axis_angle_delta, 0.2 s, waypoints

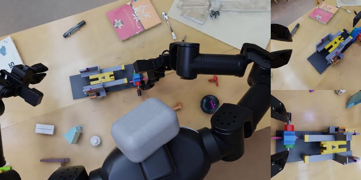R 340 -83 96, 8 49 -87, 99 -16 0, 71. L 465 270 265, 22 -45 -87, -55 68 -49, 18. Camera 96 24 1403, 15 -6 -99, -35 -94 0

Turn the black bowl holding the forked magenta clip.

right position: 0.0 0.0 0.0; rotation: 0.16 0.98 0.12 0.1; gripper: 7.2
left position: 0.0 0.0 0.0; rotation: 0.61 -0.07 0.79 0.1; gripper: 2.0
